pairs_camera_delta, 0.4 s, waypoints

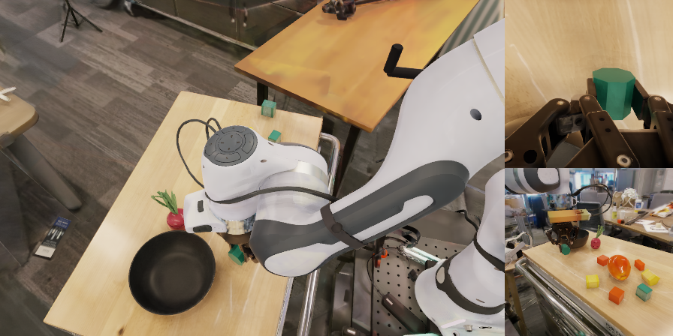R -24 174 706, 0 59 81, 80 49 -36, 37. Camera 722, 0 -59 -81

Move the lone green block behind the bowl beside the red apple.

position x=-47 y=-135 z=+66 rotation rx=+0.2 ry=+14.0 rz=+19.7 grip=-37
